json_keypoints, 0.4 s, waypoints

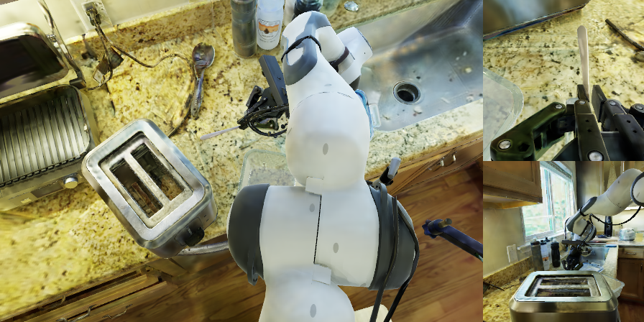R 637 -113 81, -4 77 -64, 100 5 0, 12. Camera 216 6 883, 37 -10 -92, -26 -97 0
{"arm": {"points": [641.3, -204.8, 157.4, 620.7, -113.6, 80.6, 652.4, -111.9, 80.5]}}

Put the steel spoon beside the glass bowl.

{"arm": {"points": [640.8, -210.6, 124.0, 619.7, -117.4, 50.6, 641.2, -115.2, 50.5]}}
